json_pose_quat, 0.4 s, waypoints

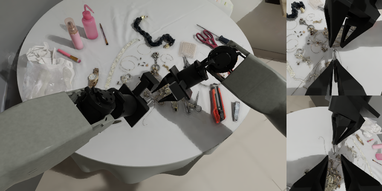R 510 115 66, -15 72 -67, 70 55 44, 34. L 485 163 57, 40 -52 -75, -81 -58 -2, 8. Camera 255 195 526, 49 -6 -87, -4 -100 4
{"right": {"position": [0.510, 0.115, 0.066], "rotation": [0.215, -0.326, -0.855, -0.342], "gripper": 0.034}, "left": {"position": [0.485, 0.163, 0.057], "rotation": [0.151, 0.831, -0.432, 0.317], "gripper": 0.008}}

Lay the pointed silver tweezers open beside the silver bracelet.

{"right": {"position": [0.509, 0.123, 0.060], "rotation": [0.212, -0.328, -0.853, -0.346], "gripper": 0.033}, "left": {"position": [0.485, 0.162, 0.057], "rotation": [0.149, 0.834, -0.426, 0.317], "gripper": 0.005}}
